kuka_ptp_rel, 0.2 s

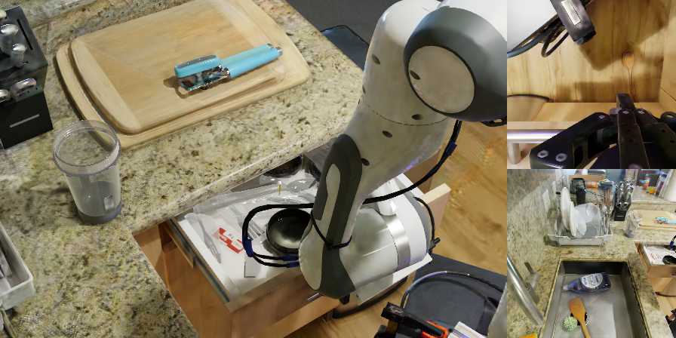R joints -23 18 3 -165 23 181 -9, 284 -140 65, -2 1 -100, 58 82 0, 0. Camera 161 572 1190, 25 -61 -75, -93 -37 0

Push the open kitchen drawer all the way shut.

PTP_REL {A1 0.11, A2 1.31, A3 -0.43, A4 2.03, A5 -0.19, A6 2.46, A7 -0.07}
